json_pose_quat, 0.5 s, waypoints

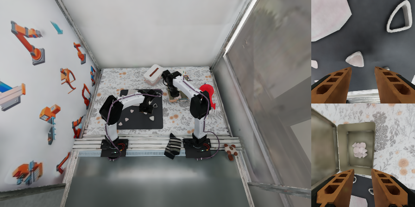R 369 -162 133, 21 -26 -94, -97 -14 -18, 34. L 247 73 34, -2 1 -100, -21 -98 -1, 48. Camera -177 -15 954, 48 1 -88, -1 -100 -2
{"right": {"position": [0.369, -0.162, 0.133], "rotation": [0.027, 0.735, -0.656, 0.170], "gripper": 0.034}, "left": {"position": [0.247, 0.073, 0.034], "rotation": [0.006, -0.994, 0.107, 0.008], "gripper": 0.048}}

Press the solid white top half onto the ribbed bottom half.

{"right": {"position": [0.368, -0.162, 0.132], "rotation": [0.027, 0.732, -0.659, 0.169]}, "left": {"position": [0.207, 0.030, 0.033], "rotation": [0.001, -1.000, -0.006, 0.001], "gripper": 0.049}}
